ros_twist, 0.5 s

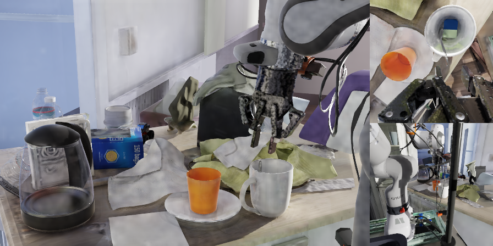R 187 -291 173, 12 -6 -99, -89 44 -14, 35. Camera 186 637 492, 17 -94 -29, -98 -17 0

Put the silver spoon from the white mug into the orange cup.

twist: {linear: {x: 0.005, y: -0.004, z: -0.037}, angular: {x: 0.00, y: 0.00, z: 0.00}}
gripper: {position: 0.034}
